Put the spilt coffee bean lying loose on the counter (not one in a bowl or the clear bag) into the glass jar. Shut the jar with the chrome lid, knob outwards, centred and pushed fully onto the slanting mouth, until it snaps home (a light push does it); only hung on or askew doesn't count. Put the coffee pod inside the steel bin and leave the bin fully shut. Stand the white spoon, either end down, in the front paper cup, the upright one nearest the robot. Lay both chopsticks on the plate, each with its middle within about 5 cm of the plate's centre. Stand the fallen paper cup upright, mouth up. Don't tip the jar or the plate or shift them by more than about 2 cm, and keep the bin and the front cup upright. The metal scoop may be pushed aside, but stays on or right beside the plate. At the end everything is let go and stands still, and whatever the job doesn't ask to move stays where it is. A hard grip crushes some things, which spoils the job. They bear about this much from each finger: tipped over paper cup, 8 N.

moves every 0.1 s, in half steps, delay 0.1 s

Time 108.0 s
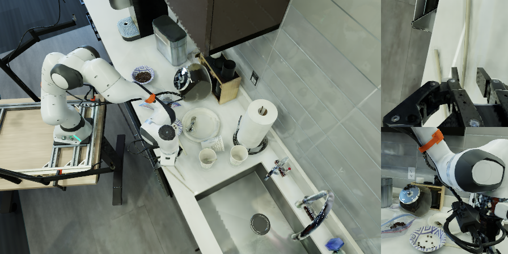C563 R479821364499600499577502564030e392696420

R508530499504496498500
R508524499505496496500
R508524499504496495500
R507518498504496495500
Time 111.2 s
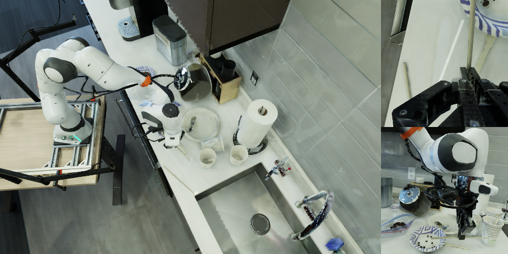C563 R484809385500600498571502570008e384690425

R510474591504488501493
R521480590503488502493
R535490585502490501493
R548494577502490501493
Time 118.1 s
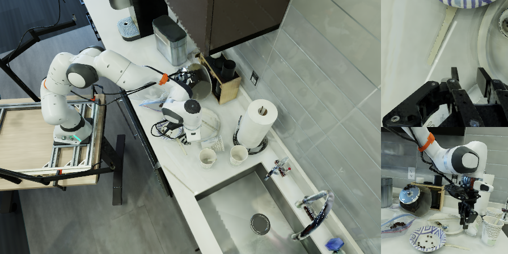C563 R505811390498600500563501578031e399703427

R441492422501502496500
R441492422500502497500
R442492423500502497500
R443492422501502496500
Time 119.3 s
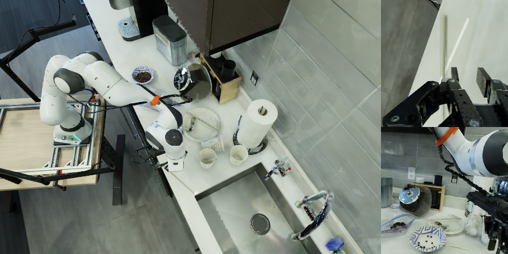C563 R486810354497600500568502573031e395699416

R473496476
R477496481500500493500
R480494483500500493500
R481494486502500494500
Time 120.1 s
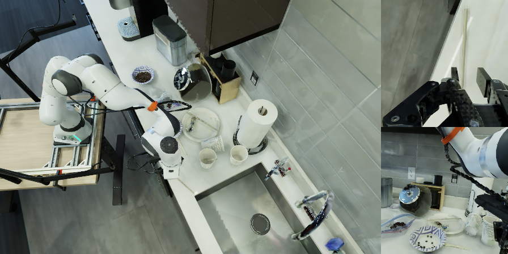C563 R482810346498600499569502573031e394698413

R487496498
R490496503
R491496506
R492496507
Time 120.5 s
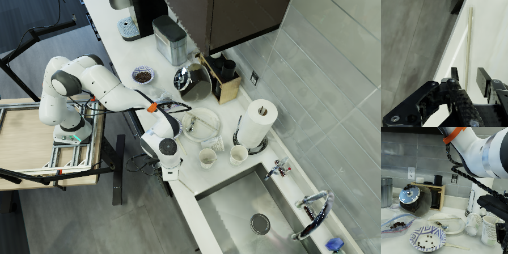C563 R481810345498600500569502573031e394698412

R492496507
R495496506
R499496509
R501498506
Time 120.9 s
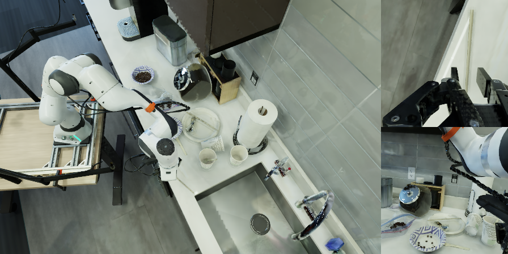C563 R480809345499600500568500573031e392697412

hold
hold
R502504497
R502504497
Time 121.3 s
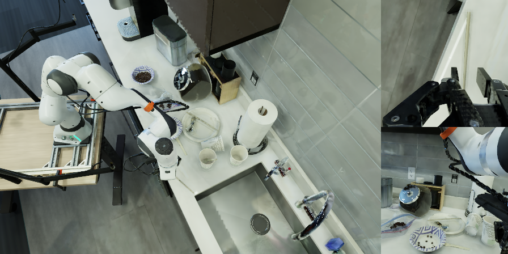C563 R480809346500600501568499573031e392696412

R502502497
R502502497
R502502497
R502502497
R502502497
R519516491
R536530484
R550544479497498500500
R556554477497496500500
R547556480
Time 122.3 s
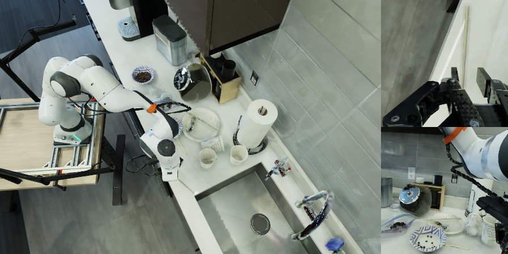C563 R482811346501600501568499573031e393698411

R536554484
R525548489
R519542491
R515538493
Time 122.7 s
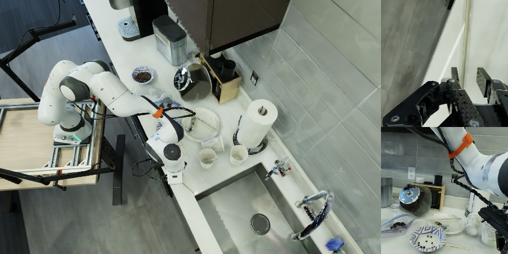C563 R486819344500600500567500574031e399704410

R511532495
R511526495
R510522497
R511518498
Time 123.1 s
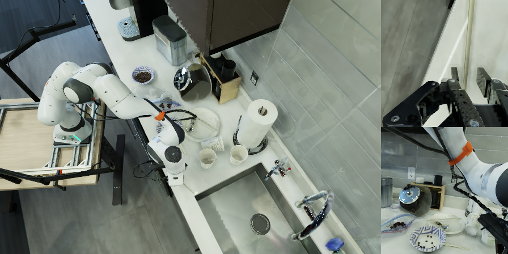C563 R487825343500600500567500574031e402707410

R511516498
R511516498
R510516497
R510516497
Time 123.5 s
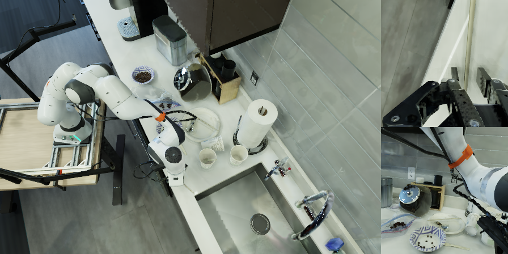C563 R487827343500600500567500574031e402708409

R510512497
R510506497
R510504497
R508504499
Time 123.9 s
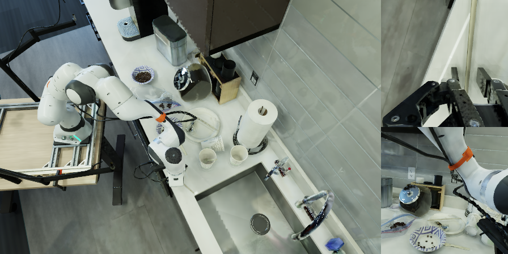C563 R487828343500600500567500574031e403709409

R508504499
R506504499
R503504500
R500504500
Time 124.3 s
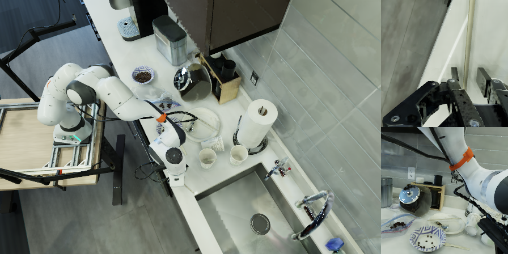C563 R488828343500600500567500574031e403709409

R497504500
R497504500
R496504502
R496504502
R496504502
R497504500
R496504502
R497504500502500501470
R497504500502500501470
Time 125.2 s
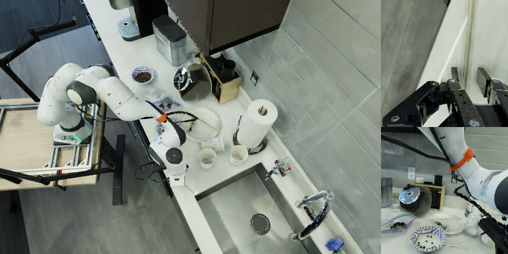C563 R488828343501600500567500574029e403710409

R498506503502500501473
R500506507502500501483
R502478511502500501492
R502450511
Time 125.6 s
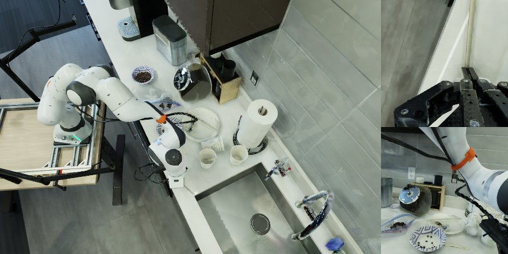C563 R488828342501600500567500574004e403710409

R500422527
R496398539500498500500
R488396561
R479406576496498502496
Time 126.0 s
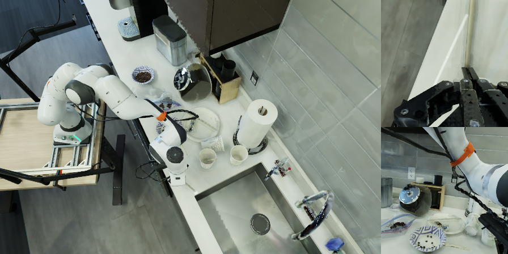C563 R490823345501600502566498575004e402708410

R467424590
R460438595496500502496
R456444594
R457446590497500500496
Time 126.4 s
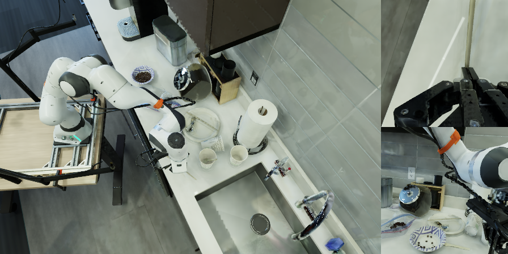C563 R490816358500600502564499577004e397701415

R458444585
R462444583496500499496
R462446583494500498496
R463446584495500496496
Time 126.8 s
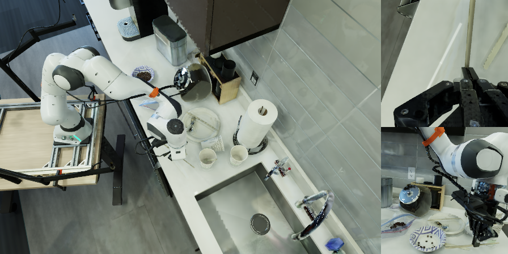C563 R488813370499600502563499578004e392696419

R463448584495500496496
R463450584495500496496
R469452584495498496496
R473454584
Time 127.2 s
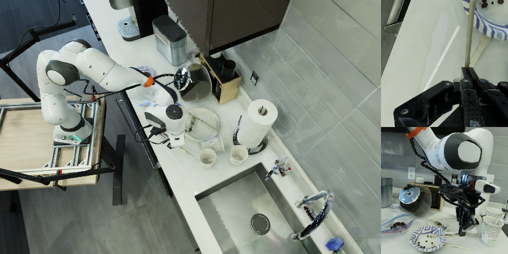C563 R486808386498600502561500579004e386691423

R484460583
R494466582498500496496
R509474576
R523482571497498498496
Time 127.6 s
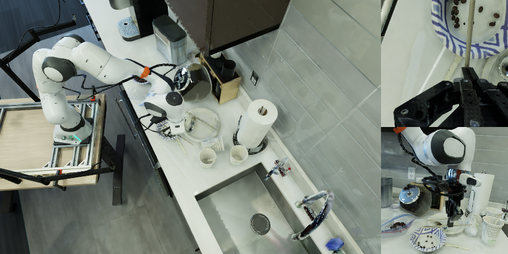C563 R487805400499600502559500581004e382689426

R540490561
R557496554
R571506542
R579512538496502499496
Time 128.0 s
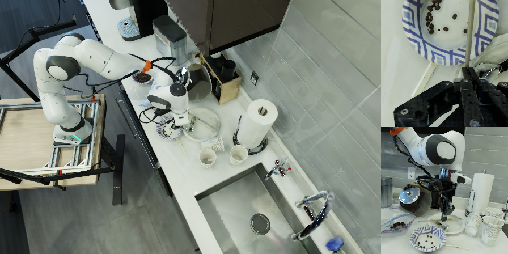C563 R490805409499600502557499582004e383690429

R585516532
R588518529
R590516526
R590514523498504499496
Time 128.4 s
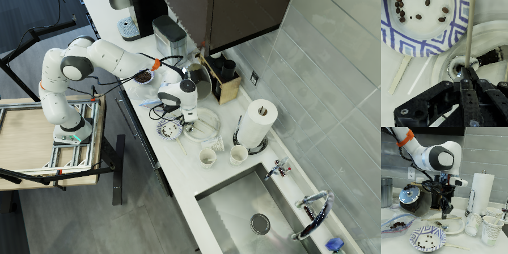C563 R501810417500600501556499583004e392697433

R569504513
R562502510
R555498510
R550496509500504500496
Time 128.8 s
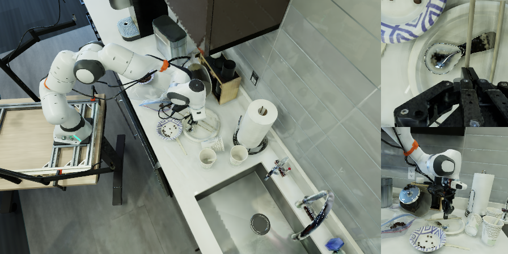C563 R512816421500600500556500583004e400707435

R540500507
R529502501
R520502497
R512494497
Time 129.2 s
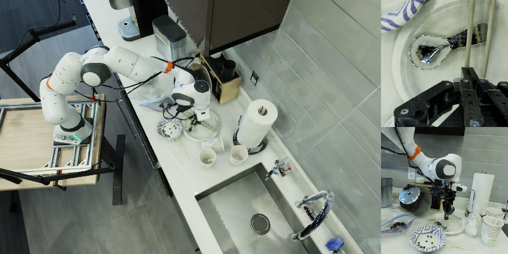C563 R516819422500600501555500583004e404712435

R510490497
R510488497
R508488496
R508490496
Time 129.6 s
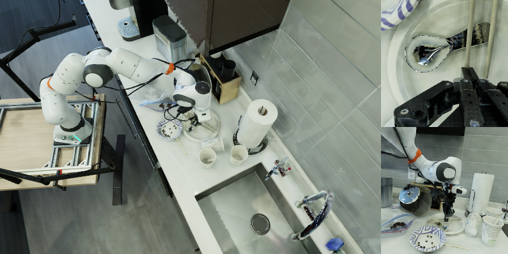C563 R517822422499600501555500583004e406714436

R508492496
R508492496
R508490496
R506490495
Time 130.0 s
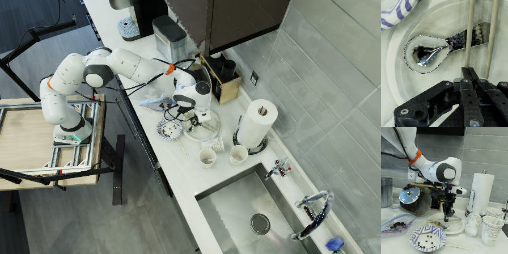C563 R517823423499600501555500583004e406714436

R506488495
R506488495
R506488495
R505490496
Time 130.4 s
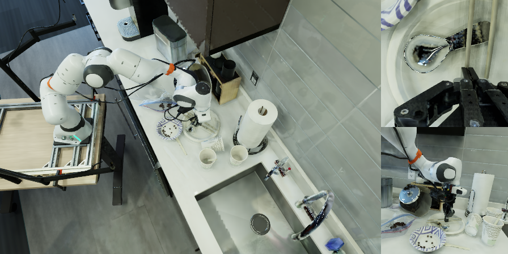C563 R517823422499600501557500582004e406714435

R503490500
R500492500
R499494502
R497496500
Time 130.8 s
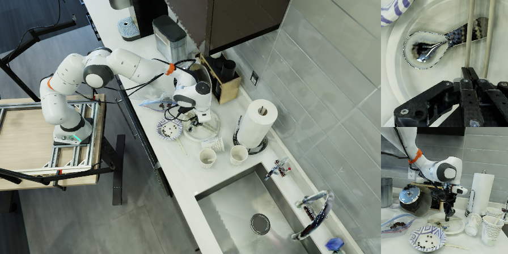C563 R518822422500600501557499582004e406714435

R496496499
R496496499
R496498499
R496498499
R496498499
R496498499
R496498499
R496498499
R496500499
R494500501
R494500501
R494500501
